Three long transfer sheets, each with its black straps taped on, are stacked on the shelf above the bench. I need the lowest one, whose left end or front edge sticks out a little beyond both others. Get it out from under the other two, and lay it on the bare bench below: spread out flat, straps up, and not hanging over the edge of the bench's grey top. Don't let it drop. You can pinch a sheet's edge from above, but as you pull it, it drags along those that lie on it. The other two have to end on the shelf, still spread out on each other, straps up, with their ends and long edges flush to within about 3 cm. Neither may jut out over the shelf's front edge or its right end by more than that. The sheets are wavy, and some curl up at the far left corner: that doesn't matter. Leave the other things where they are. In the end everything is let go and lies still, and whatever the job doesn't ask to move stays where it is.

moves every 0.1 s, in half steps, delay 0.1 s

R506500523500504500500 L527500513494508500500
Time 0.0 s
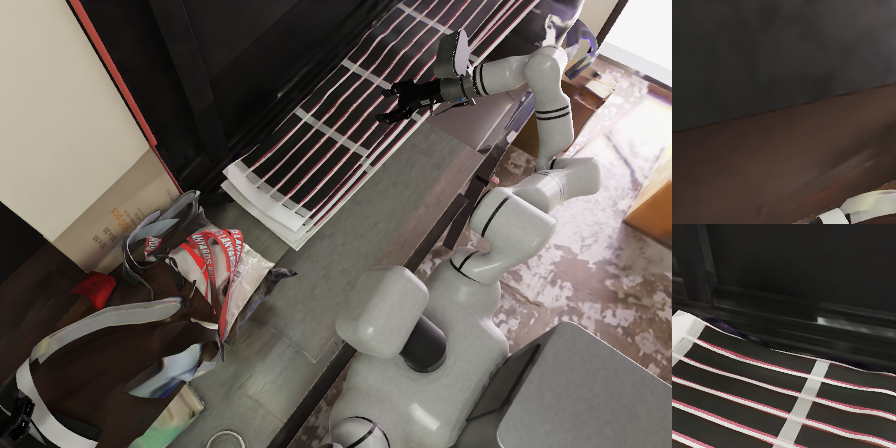C565 R524716421421558519524501597062e606706372 L383687265457558569584498555062e451679200

R508500545499510499500 L555500524489516500500
R508500557500512497500 L569500533486520503500
R504498535501508499500 L544500521492512503500
R506498537500508500500 L544500521490512501493
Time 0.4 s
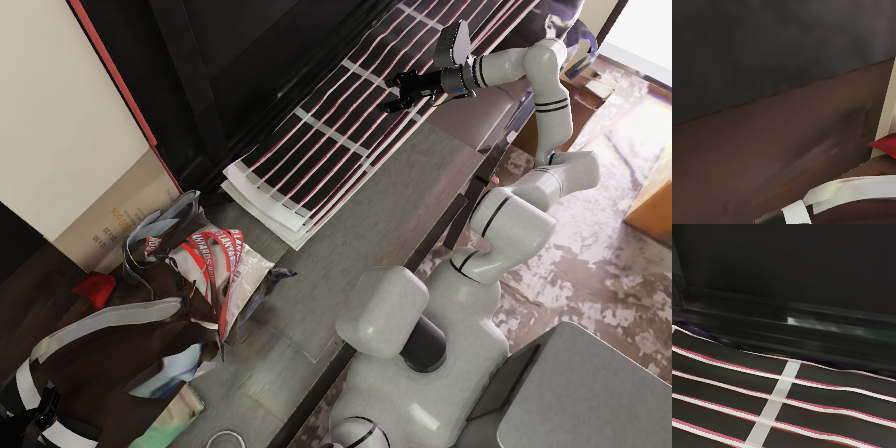C565 R526716429422559523530501596062e606704374 L393687270463563569589502546062e451677200

R508500548499510499500 L555500527487516501493
R510498558500512497500 L568498534486522503495
R504498535501506499500 L542500520493512501500
R504498535501506499500 L541500521490512501500
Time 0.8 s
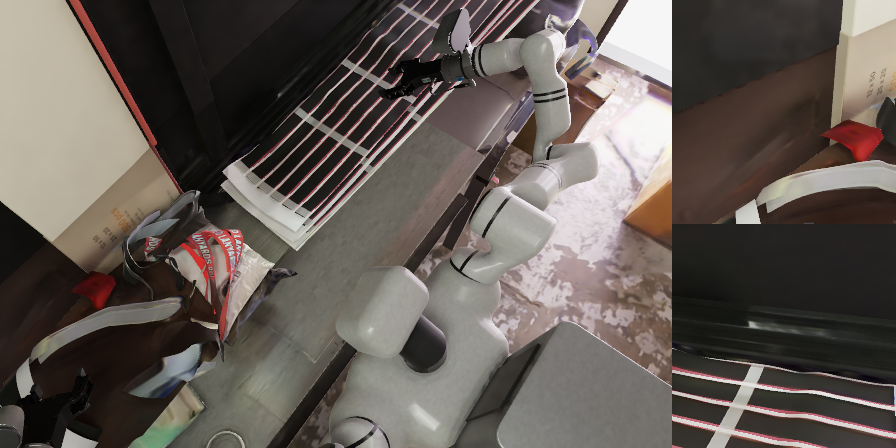C565 R527716438425560528536501593062e604702377 L403687275470567567593505537056e450675201

R506500548499510499500 L554500528487518501500
R507498558499514499500 L566496536486522503500
R505496557500512497500 L565498537486520503493
R505496557500512497500 L564498538486520503493
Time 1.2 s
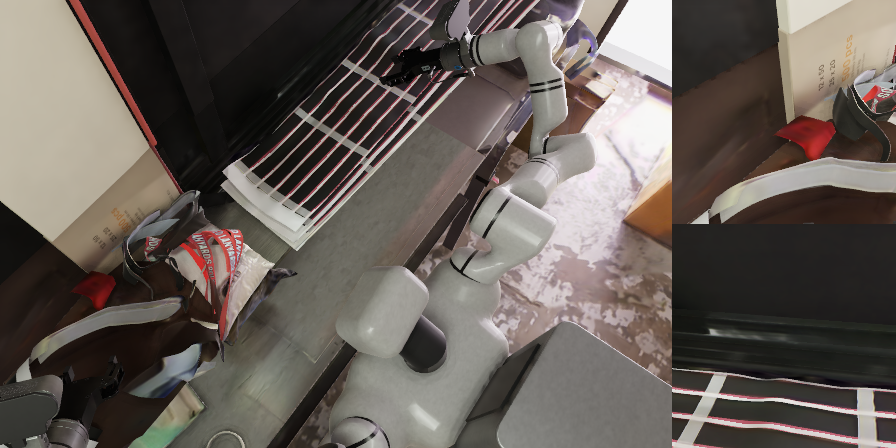C565 R529717447428561533543502590062e602699380 L414687281477573564596508525054e448671204

R505496557501512499500 L562498537486520503495e497458514
R504498552501510499500 L562498537486522503495e499454516
R503498551499510499500 L561496538486522503500
R500496548499510499500 L556494540487520504500
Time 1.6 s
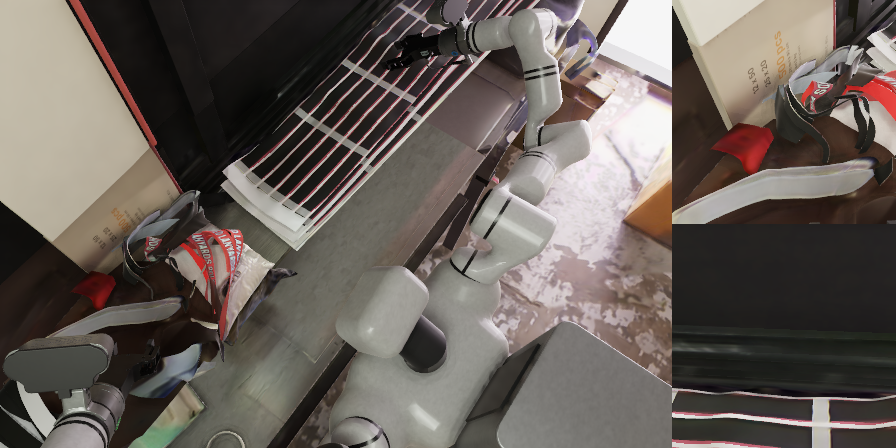C565 R530717458432562539550501586062e599695384 L427688288486579559599510510046e447663208

R498496544501508499500 L558496541487520504500
R496498541501508499500 L561498541487522504500
R497498540500508500500 L561498541487524504500
R494498537500508500500 L559502543486524503494
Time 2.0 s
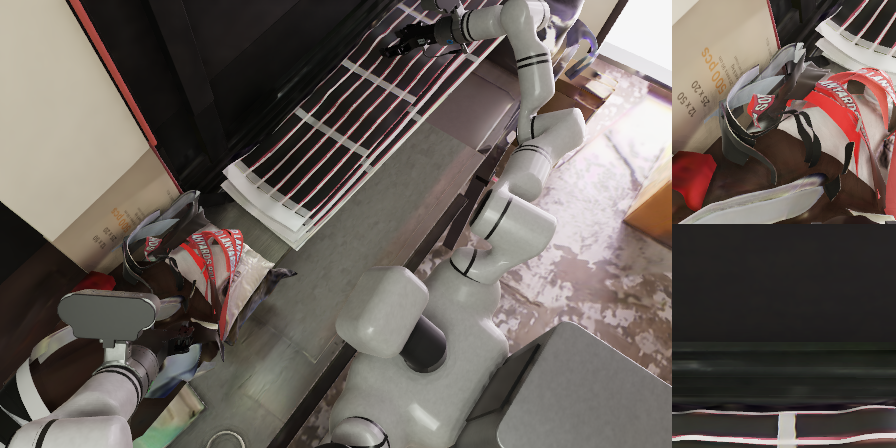C565 R530717468435563543556501583062e595692387 L440689297493586551599512492045e444655218

R493500535500508497500 L562504545486524503494
R490500532500506497500 L565504545487524501500e494466565
R490502530500506500500 L564508544487524501500e498470569
R489506528500506500500 L561508547487524501500
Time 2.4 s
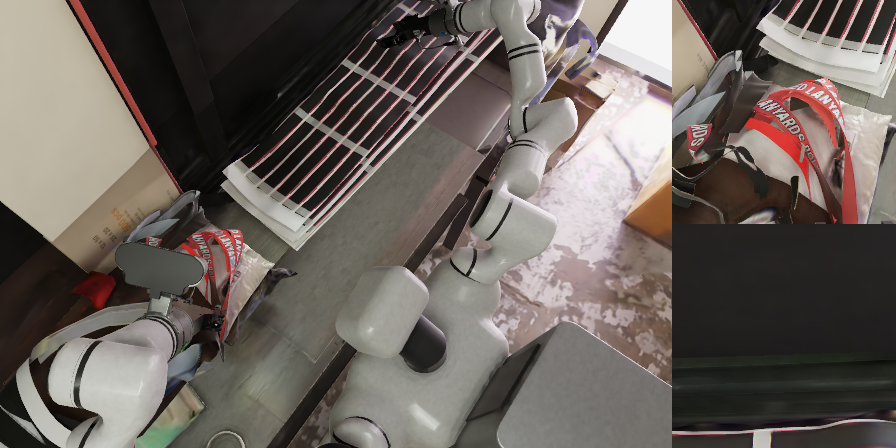C565 R529717474438564546560501580062e591690390 L451691304499590543597512478040e443649229

R489510525500506500500 L559512545487522501500
R486518525 L558514547486522503494
R484530527500504500500 L558518547486522503494
R484534524499506499500 L554516545487522501500
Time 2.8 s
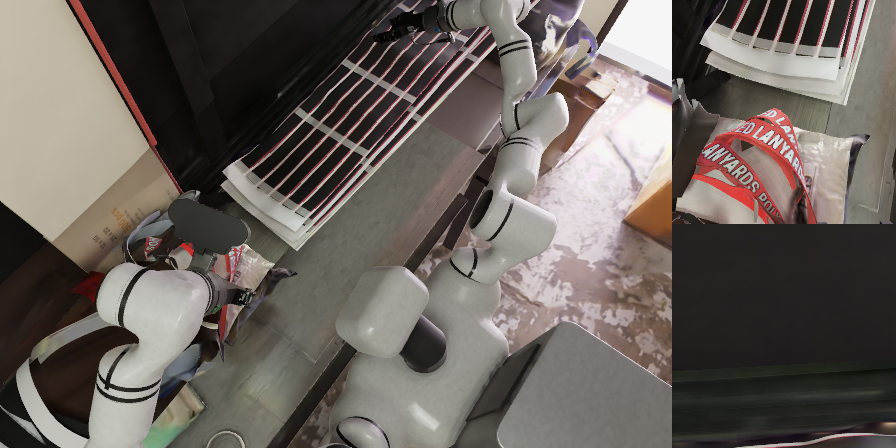C565 R527720480440564549563500578062e587689392 L462694313503594534593510463036e443646245

R484534518 L548520545487520501500
R484538518500504500500 L547526550487518501500e527490575
R489534514 L539522540490516499500e524490555
R490528507 L534524543492514500500
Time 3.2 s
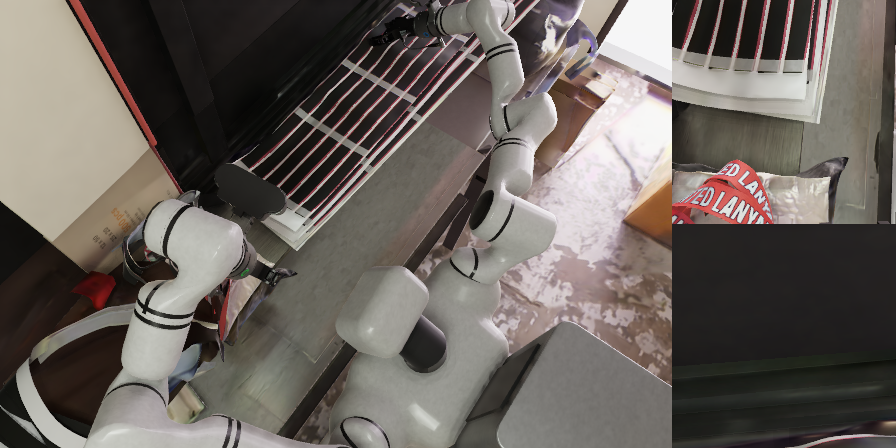C565 R525727484442564550566500576062e583691392 L470698322506597525587507451034e447645261

R490526507 L531534548490514501500
R493524504 L531532543492514500500
R494518503 L525538540493512499500
R496514501 L520546542492510500500
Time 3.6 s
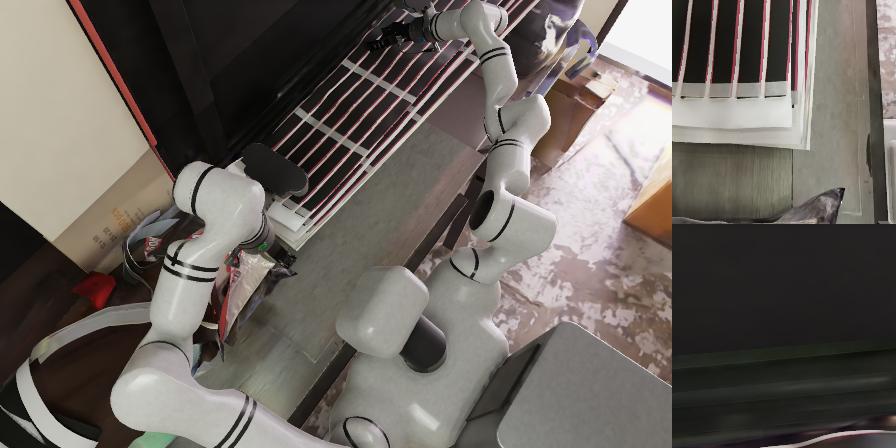C565 R524732485442564550566500575062e581693392 L476704330508598519582504443034e452646272

R496514501 L518548541492510500500
R497510500 L515528524494506500500
R497506500 L510524518497504500500
R499506501 L504524521
